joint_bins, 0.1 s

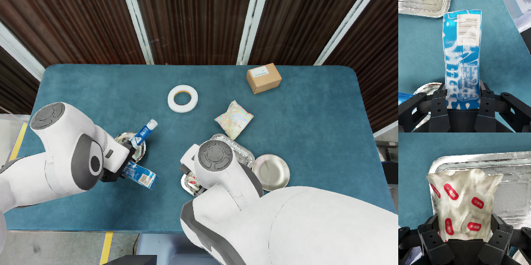R joints 32 2 0 -159 -2 161 -63, 325 -51 70, 0 -1 -100, 78 -63 0, 73. L joints -4 -9 1 -158 -17 144 85, 364 213 125, -8 -17 -98, -88 47 -1, 38. Camera 199 -19 834, 37 1 -93, 0 -100 -1

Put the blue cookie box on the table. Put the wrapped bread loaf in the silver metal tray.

127 131 129 128 129 131 127 219 135 130 135 131 132 126 136 0
